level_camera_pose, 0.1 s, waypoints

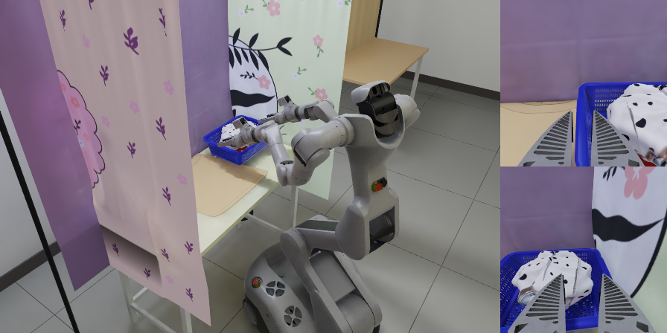R 77 1098 2047, -66 46 59, 66 0 75, 65. L -140 1149 1891, -69 51 52, 60 0 80, 34. Base. Camera 1282, 0 56 83, 100 0 0
R519774762434546559566500575065 L465787723431551552560500580034 B500500500

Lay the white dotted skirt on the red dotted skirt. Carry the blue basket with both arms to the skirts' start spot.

R519774762434546559567500575066 L468780718431551551560500580052
